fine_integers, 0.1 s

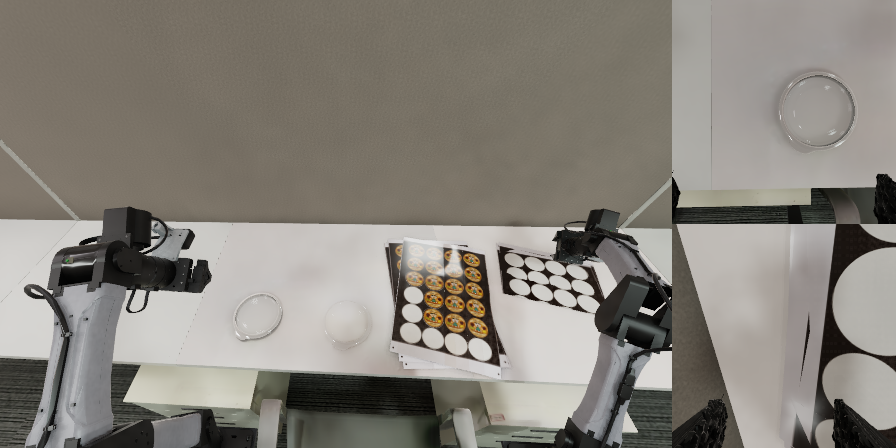R 571 -636 88, 58 -12 -81, -79 19 -59, 53. L 275 440 324, 48 -1 -88, -3 -100 0, 94. Camera -55 75 856, 69 5 -73, 4 -100 -2
57137,-63561,8762,-16561,20799,-6626,5350,27534,43958,32414,30396,-478,7738,9400

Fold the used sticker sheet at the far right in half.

52467,-62506,15058,-16495,20660,-6854,8234,27529,43951,32417,30393,-481,7739,9400
